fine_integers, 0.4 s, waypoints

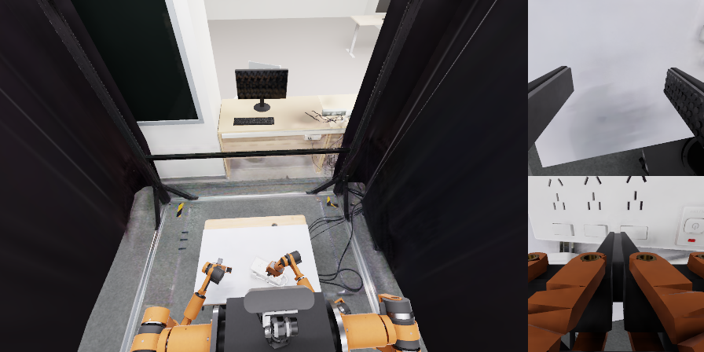R 363 -9 72, 11 22 -97, -48 -84 -25, 0. L 389 270 144, 28 -9 -96, -24 -97 2, 73. Camera -52 39 1511, 65 -3 -76, -5 -100 0
36344,-905,7219,-28012,7354,-781,0,38891,26970,14442,30339,-3682,4513,7255

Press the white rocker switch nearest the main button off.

36582,-748,6678,-28134,7265,-908,0,39030,26936,14604,30308,-3666,4595,7194
